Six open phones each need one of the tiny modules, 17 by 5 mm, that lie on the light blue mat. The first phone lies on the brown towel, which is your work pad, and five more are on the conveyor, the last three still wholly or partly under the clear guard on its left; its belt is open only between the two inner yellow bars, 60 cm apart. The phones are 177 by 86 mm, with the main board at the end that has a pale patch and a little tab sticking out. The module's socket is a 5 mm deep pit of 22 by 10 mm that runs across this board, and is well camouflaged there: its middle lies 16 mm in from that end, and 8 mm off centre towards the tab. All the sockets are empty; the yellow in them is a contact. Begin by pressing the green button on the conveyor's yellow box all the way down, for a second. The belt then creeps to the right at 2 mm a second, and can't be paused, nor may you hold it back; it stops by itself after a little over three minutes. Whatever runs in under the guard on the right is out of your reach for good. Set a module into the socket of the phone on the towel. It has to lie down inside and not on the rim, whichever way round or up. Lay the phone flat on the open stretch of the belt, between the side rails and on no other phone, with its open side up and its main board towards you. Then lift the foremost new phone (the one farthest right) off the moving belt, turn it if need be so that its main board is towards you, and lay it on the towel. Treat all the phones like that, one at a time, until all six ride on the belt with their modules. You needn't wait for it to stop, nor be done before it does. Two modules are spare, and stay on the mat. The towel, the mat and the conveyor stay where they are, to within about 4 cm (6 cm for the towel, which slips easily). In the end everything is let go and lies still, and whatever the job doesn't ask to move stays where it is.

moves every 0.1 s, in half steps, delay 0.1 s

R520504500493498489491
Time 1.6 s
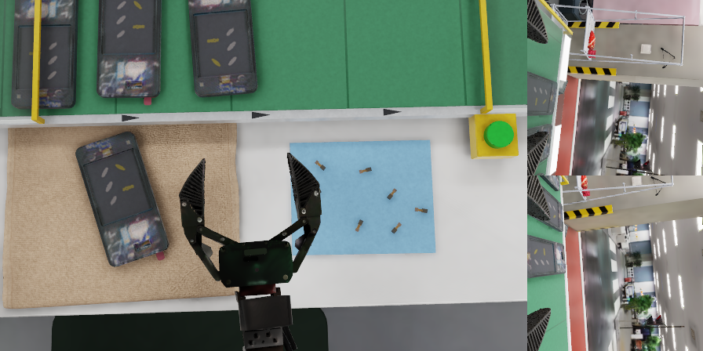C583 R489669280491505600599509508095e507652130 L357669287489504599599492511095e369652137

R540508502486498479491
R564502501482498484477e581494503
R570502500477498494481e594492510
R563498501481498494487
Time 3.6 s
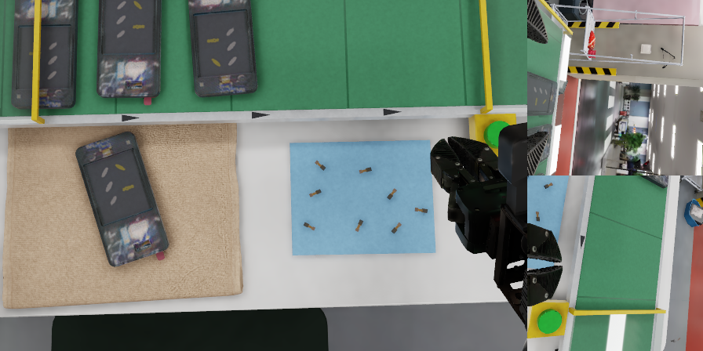C583 R553682279489578561598500518004e560637165 L357669287489504599599492511095e369652137

R556518500479498496500
R546516501484500498500
R536514500488500497500
R530510501490500497500e522462518
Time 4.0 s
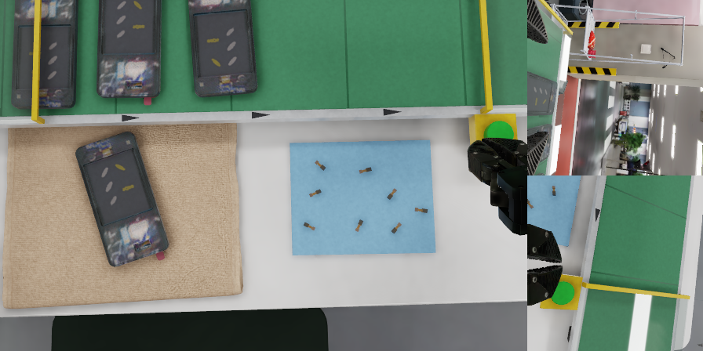C583 R563686279490586550598500519004e568627172 L357669287489504599599492511095e369652137

R522508500492500499500e522462514
R524506499494500497500
R518508500494500499500
R516506500496500498500
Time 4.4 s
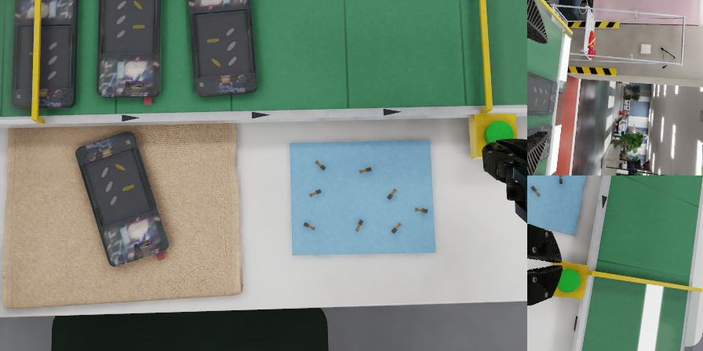C583 R568688279491589545598500519004e571620175 L357669287489504599599492511095e369652137

R518504502496500498500
R516504500494498499500e513470513
R514502502e513470511
R512500501
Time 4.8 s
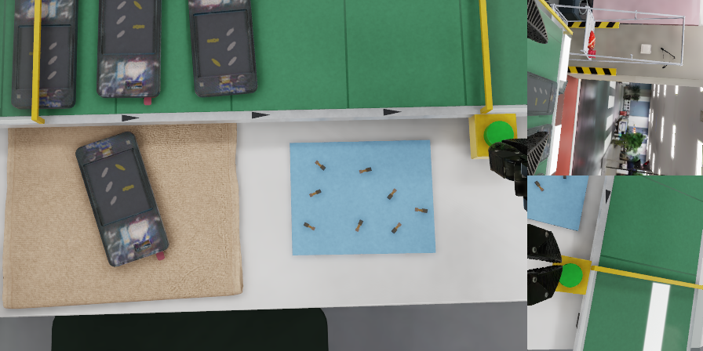C583 R570689279491590542598501520004e573617178 L357669287489504599599492511095e369652137

R504502500
hold
hold
R504502504
R505508508
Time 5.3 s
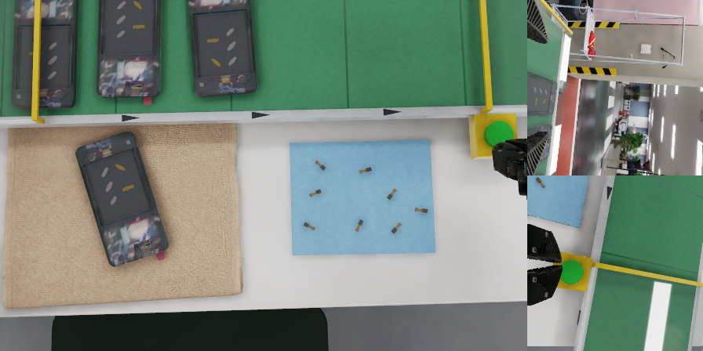C583 R571689279491591541598500520004e573615178 L357669287489504599599492511095e369652137

R503506508
R501508508
R501510510
R501510508
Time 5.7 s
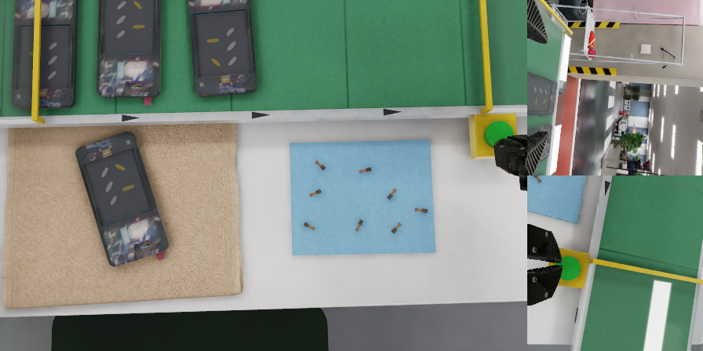C583 R572690281492591541598500520004e573615179 L357669287489504599599492511095e369652137

R501508510e501490510
R501510512e501490512
R507508507
R505508508
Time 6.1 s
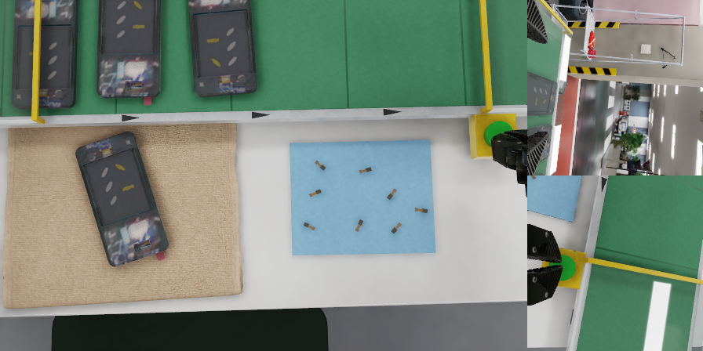C583 R572692282491591541598500520004e573615181 L357669287489504599599492511095e369652137

R503508510
R501510508
R499512508
R499512506
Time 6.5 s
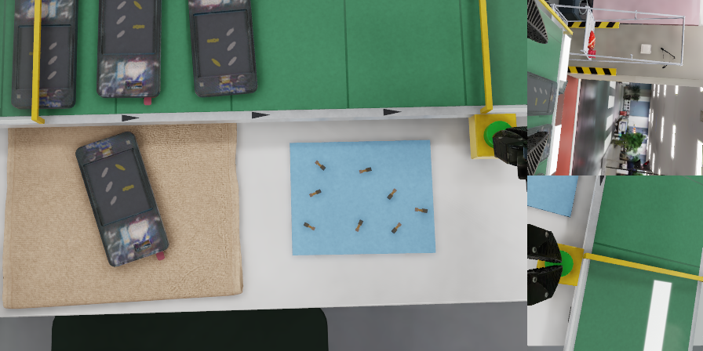C583 R573694284492591541598500520004e572615182 L357669287489504599599492511095e369652137

R498510504
R500510502
R498512502
R498514500
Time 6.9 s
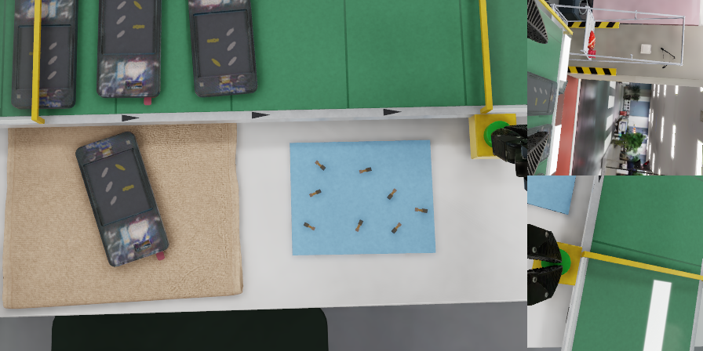C583 R573696285492591542598500520004e572616183 L357669287489504599599492511095e369652137

R498516498
R498516498
R498516496
R498518496
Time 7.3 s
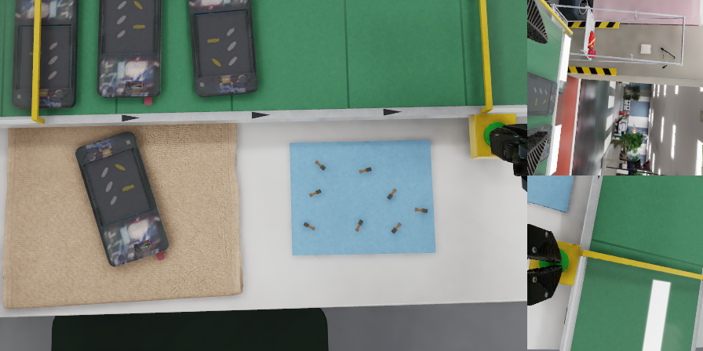C583 R574697286492590542598500520004e571617183 L357669287489504599599492511095e369652137

R500500500500500500500
R500500500
hold
hold
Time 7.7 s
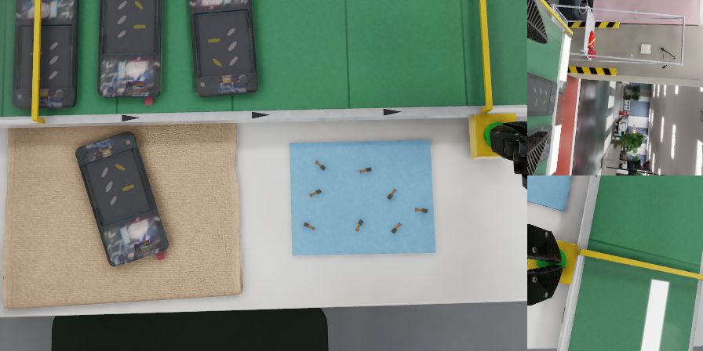C583 R574697286492590543598499520004e571617184 L357669287489504599599492511095e369652137

R500504498
R500504496
R500504498
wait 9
R491486493500502500500
R485472488498506500500
R465466478496512498500
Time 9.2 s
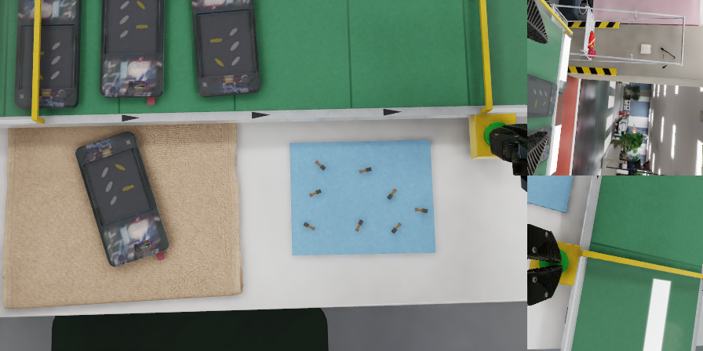C583 R573696285493591542598500518004e571618183 L357669287489504599599492511095e369652137

R451466471494518499500
R454472483496512502500
R458480485498512502505e478532504
R451490473496518498505e476534499
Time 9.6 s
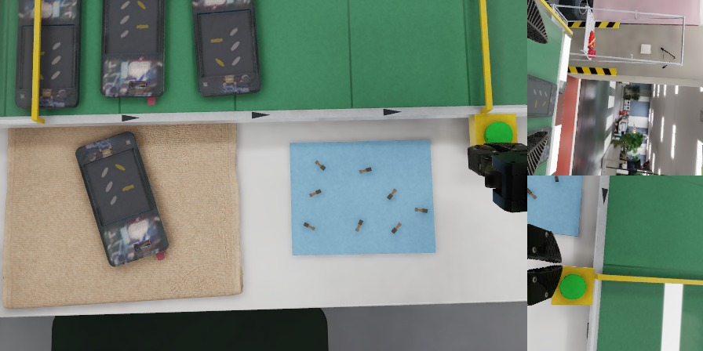C583 R565693278498593536600500508004e567624183 L357669287489504599599492511095e369652137

R438496467494520501500
R463498478496516502500
R463504474496516502509
R454508467496520500509e504508465
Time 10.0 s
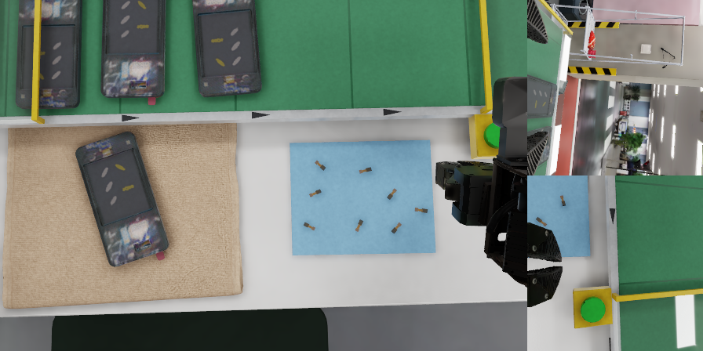C583 R555692272502594533600499496007e563630183 L357669287489504599599492511095e369652137

R441516462496522502507e517496454
R470512469496512498500
R462512470496512500508
R456508469496520500508e507500471
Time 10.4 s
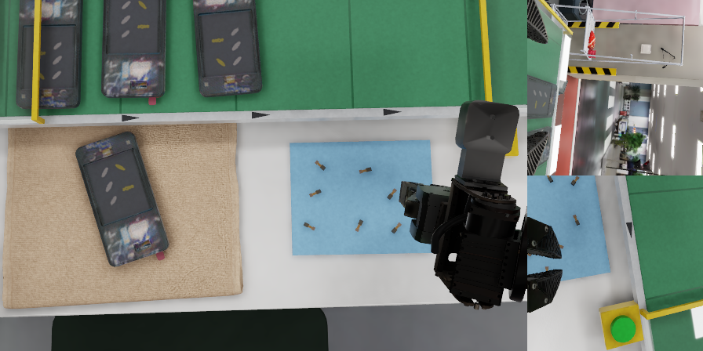C583 R546695265505596529599500483015e563632177 L357669287489504599599492511095e369652137

R437516459494520503506e507500469
R467508472496510498500
R463508474494508503500
R463504476494514503500e507492491
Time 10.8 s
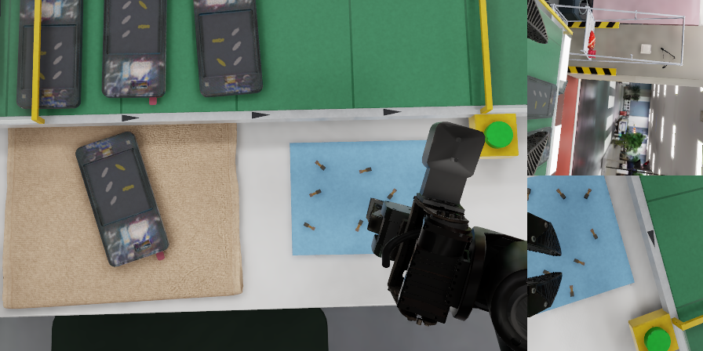C583 R538698259508597525596500472021e563632172 L357669287489504599599492511095e369652137

R457508475494514505500e513486492
R472504479496510500500
R478502484496506500500
R481500488498506502500e514482502
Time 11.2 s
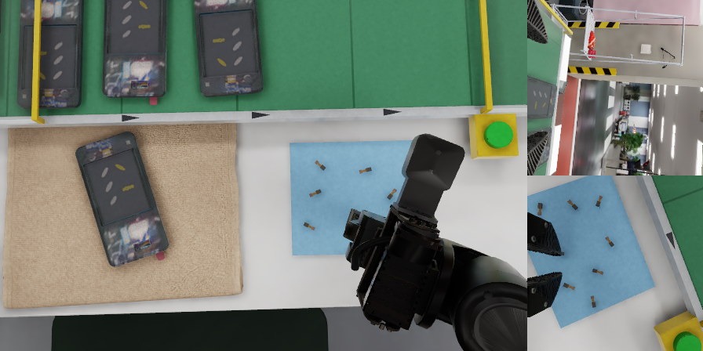C583 R531700254508598520593500463021e564632171 L357669287489504599599492511095e369652137

R485498492498506502500e523472506
R489498491498504500500
R487498495498504500500
R487498495498504500500e515478508
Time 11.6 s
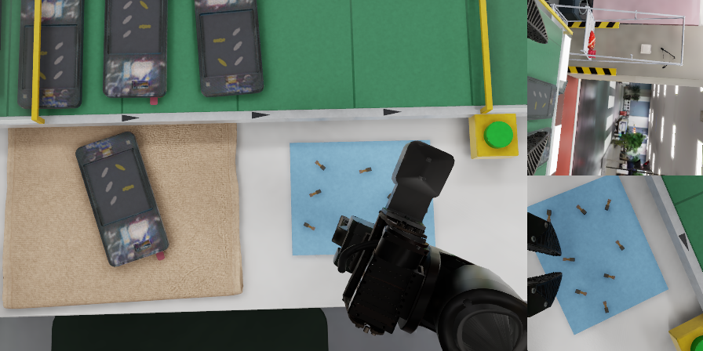C583 R528701251508598517592500460021e566629171 L357669287489504599599492511095e369652137

R485498496500504502500e521468512
R493496495500504500500
R494496497
R498494502e505492506
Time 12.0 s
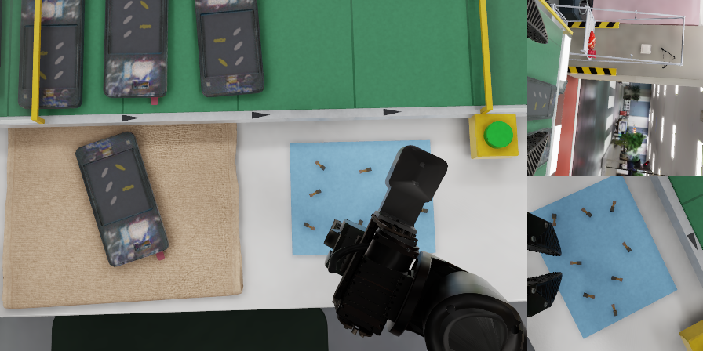C583 R526701250507599516590500457021e568626172 L357669287489504599599492511095e369652137

R498494504e505492506
R501494506
R500494504
R500494504
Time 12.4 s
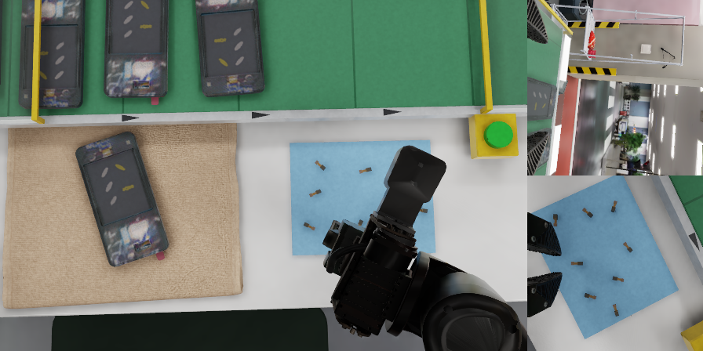C583 R525701250507599515590500457021e569626173 L357669287489504599599492511095e369652137

R500496504
hold
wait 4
R502504504
R505508508
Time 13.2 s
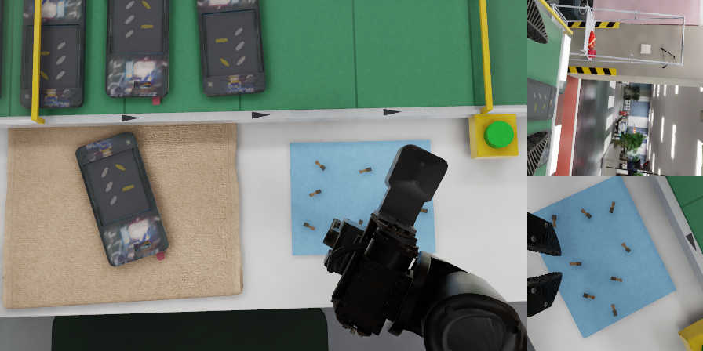C583 R525701250507598516590501457021e569625173 L357669287489504599599492511095e369652137

R505508506
R503510506e510480515
R503512508e512476519
R511512505
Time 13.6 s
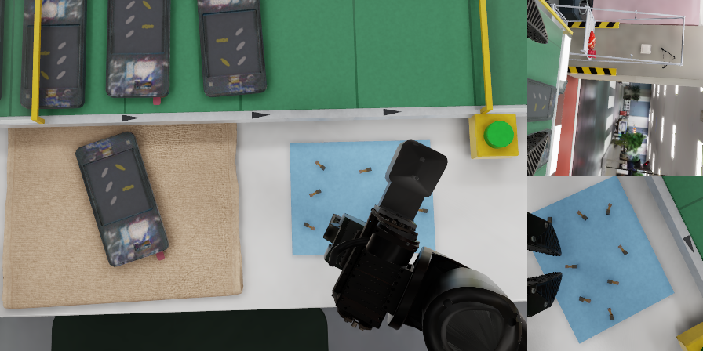C583 R526702252507598516590501457021e569624175 L357669287489504599599492511095e369652137

R504512504498500498494
R507512507500500498494
R505510508500500500495e503490512
R504512504e505486511
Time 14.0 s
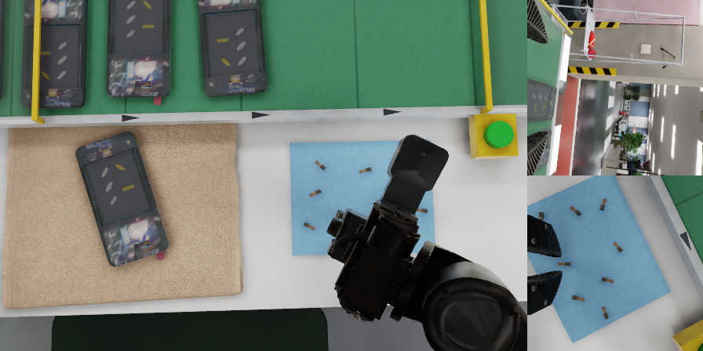C583 R527704253507598516590501457017e570623177 L357669287489504599599492511095e369652137

R506514503
R504514500
R502514500
R500514500
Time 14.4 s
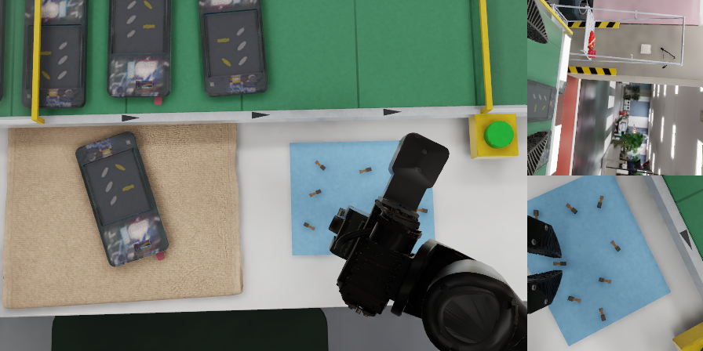C583 R527706254507598516590500457016e570622178 L357669287489504599599492511095e369652137

R500514498
R500510498e503490508
R500510498e505488509
R502508498
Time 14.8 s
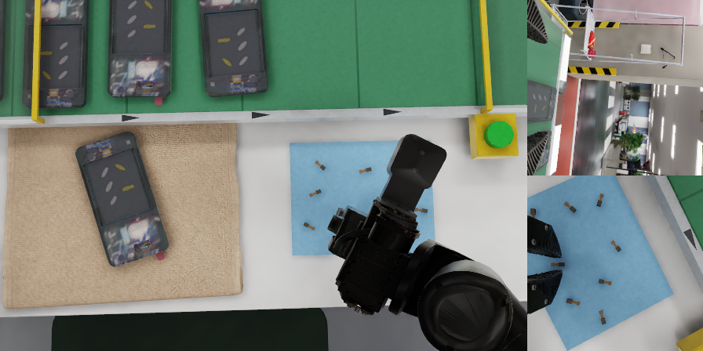C583 R527708254507598516590501457016e570621178 L357669287489504599599492511095e369652137

R500508498
R502508500
R502508500
R500500500
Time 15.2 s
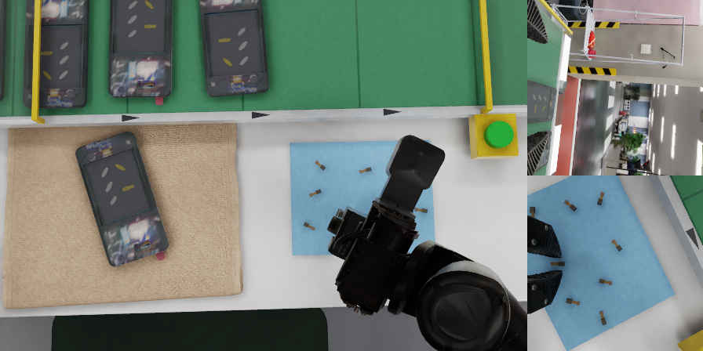C583 R527709254507598516590500457016e570621179 L357669287489504599599492511095e369652137

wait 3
R500502500500500500484
R500502500500500500484
R496502500500500502489
R498498498
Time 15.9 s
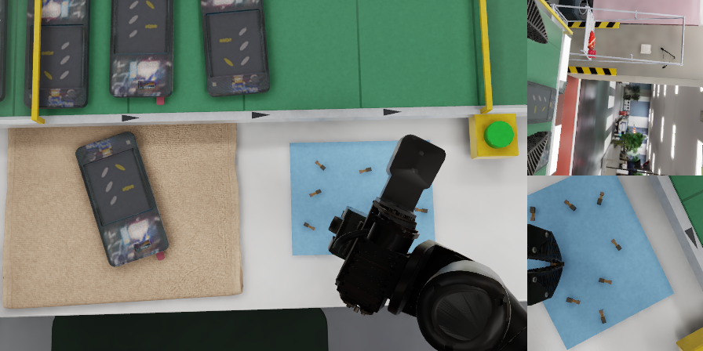C583 R527708254507598516590500457003e570621179 L357669287489504599599492511095e369652137

hold
hold
hold
hold
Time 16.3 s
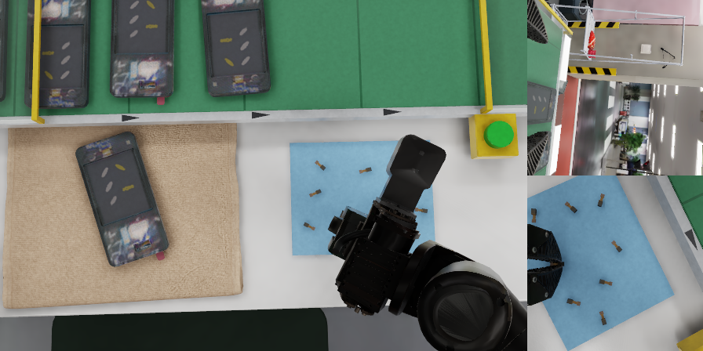C583 R527708254507598516590501457004e571620179 L357669287489504599599492511095e369652137

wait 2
R494490501502494498497
R488480499502488498497
R476474499504478500497
R468474500504472500497
R458476499504466500497
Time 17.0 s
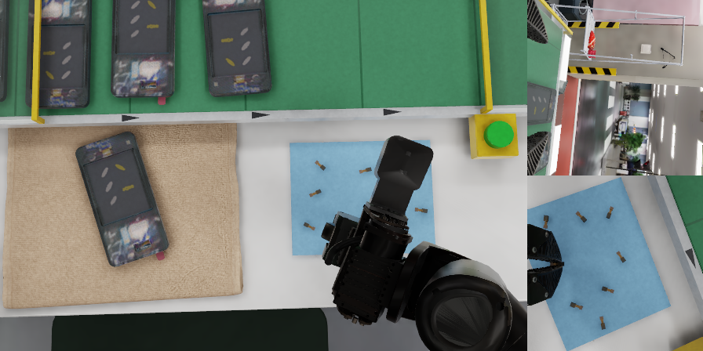C583 R524704253506598518594500467004e571619180 L357669287489504599599492511095e369652137

R454478499506462499497
R449480498506460499497
R451480497506460499497
R450482500506460501497e496494523
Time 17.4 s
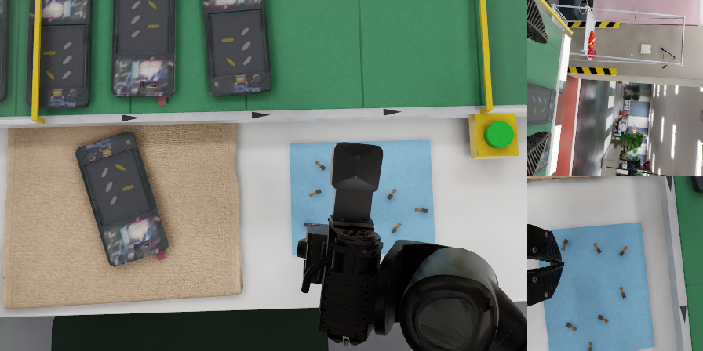C583 R515700252502597522600500494004e570619182 L357669287489504599599492511095e369652137

R452484499506460501497e494496523
R453488497504460500497
R451492497502460502497
R449496498500460502497
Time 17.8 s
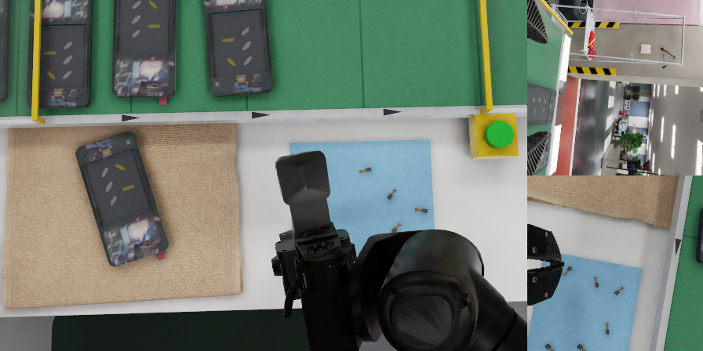C583 R506697252494597525597500523004e569619187 L357669287489504599599492511095e369652137

R456498499500462500497
R452500499500462500497
R454500499500462500497
R451500497500460500497
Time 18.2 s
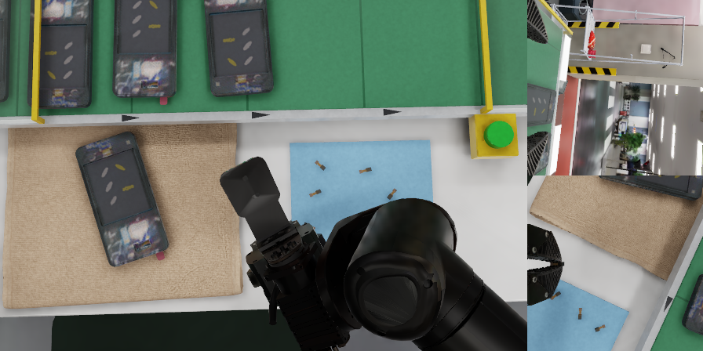C583 R496697251487597522587500550004e564622194 L357669287489504599599492511095e369652137

R453500497500462500497
R453500497500462500497
R454500499500460500497e479484543
R452498499500460500497e483474546
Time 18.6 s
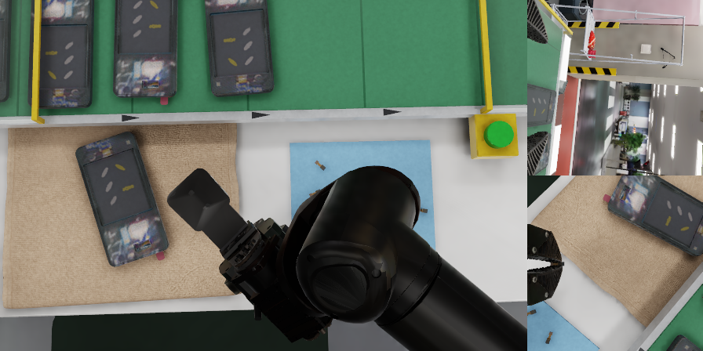C583 R487697249481597517569501572004e558624201 L357669287489504599599492511095e369652137

R455496497502460498497
R453498493502460500497
R451498493502460500497
R453498493500460500497e485452548
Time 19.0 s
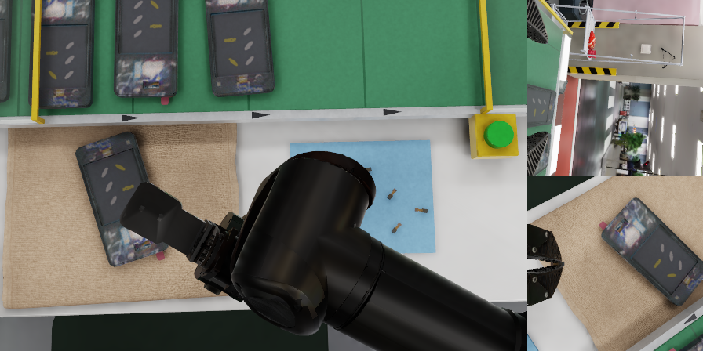C583 R478697249477597512546500589004e553620210 L357669287489504599599492511095e369652137

R453500493500458500497e486440552
R464502498502458496497
R461504492502460496497
R457504493502460496497
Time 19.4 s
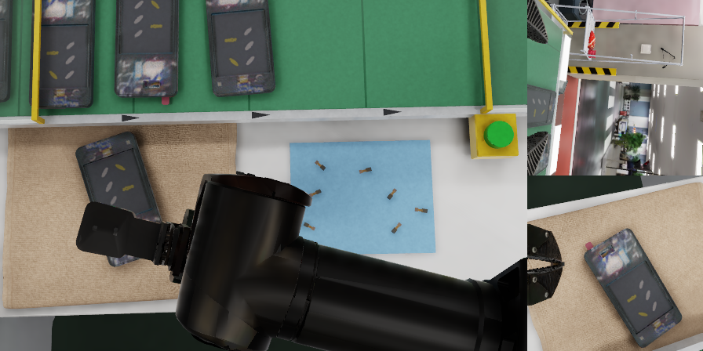C583 R468697248475597505519500598004e549611219 L357669287489504599599492511095e369652137

R459508493499460494497
R459510494499462492497
R468512498501466492497
R478508500501476494497
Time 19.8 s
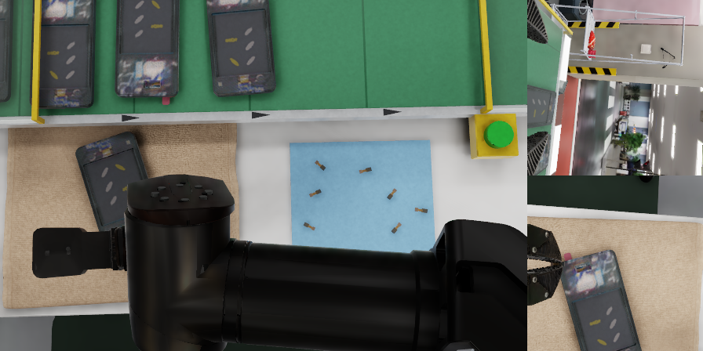C583 R459698246477597498491500600004e541605226 L357669287489504599599492511095e369652137

R486506502501482494497
R484506502502482496497
R484506500502484496497
R488506501502486496497
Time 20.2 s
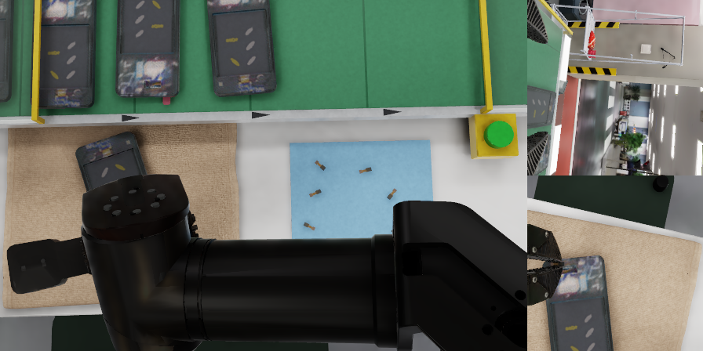C583 R454700246481598495477500597004e535601230 L357669287489504599599492511095e369652137

R490502501502490498497
R492502503502492498497
R488504501500488496497
R486504502500486496497
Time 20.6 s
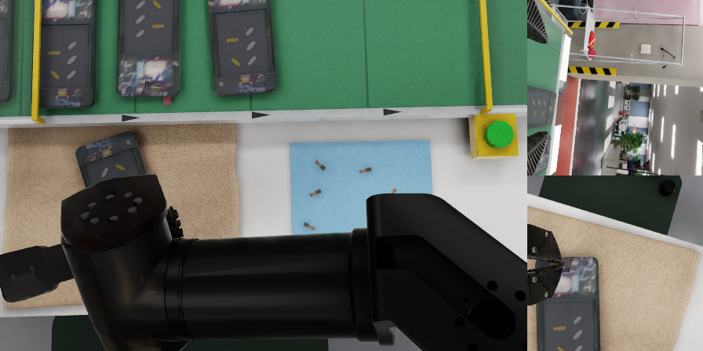C583 R452700245483598494469500595004e532600232 L357669287489504599599492511095e369652137

R494502503502492498497
hold
hold
hold
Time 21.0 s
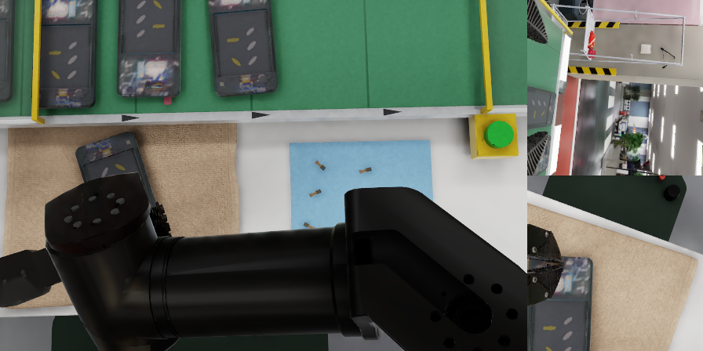C583 R451701245484599494464500593004e530599233 L357669287489504599599492511095e369652137

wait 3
R503504506500502500497
R505508508500506500497
R505512509
R505514506
R503512506
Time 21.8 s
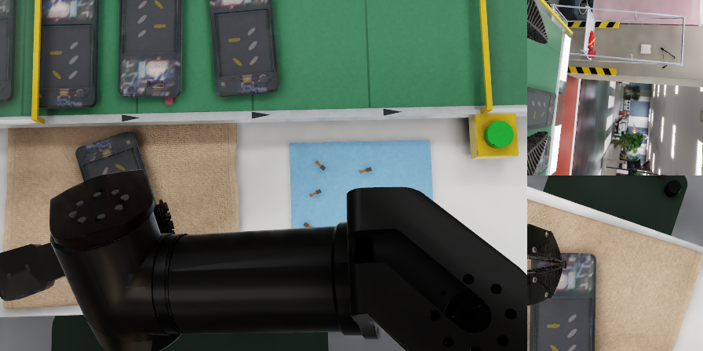C583 R451702247484599495466500594004e530600233 L357669287489504599599492511095e369652137

R504510500
R502506500
hold
hold
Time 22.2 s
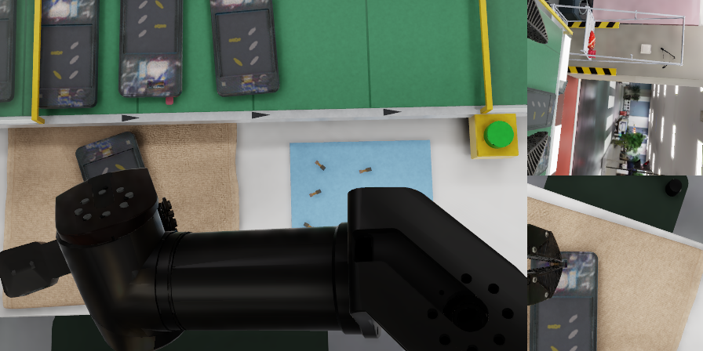C583 R452703247484599494467500594004e530600233 L357669287489504599599492511095e369652137

hold
hold
R500500498
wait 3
R500500498500502500514
R500500498500502500508
R498500498500500500505
hold
hold
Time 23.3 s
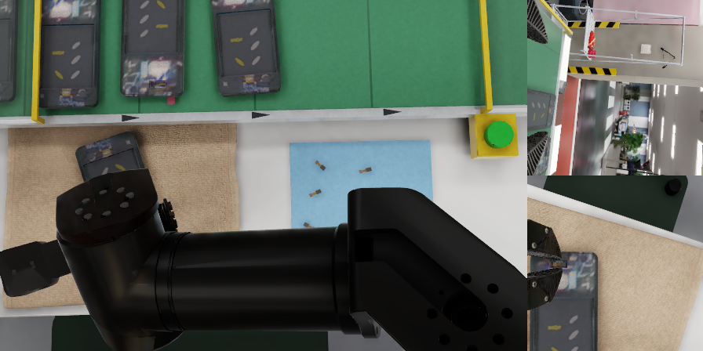C583 R452704247484599494468500595011e530601233 L357669287489504599599492511095e369652137

hold
R500494500500502502500
R498488500498504504500
R496482504497512508516
R495480507495518513516
